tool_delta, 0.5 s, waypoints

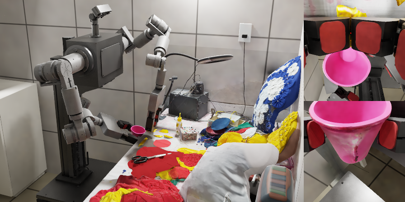R -88 943 1945, 72 51 47, 39 25 -88, 56. L -6 893 1901, -16 98 7, -35 1 -94, 1. Camera 890, 0 34 94, 100 0 0

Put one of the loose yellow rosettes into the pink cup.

R500500501500500500489 L479491504500500500499
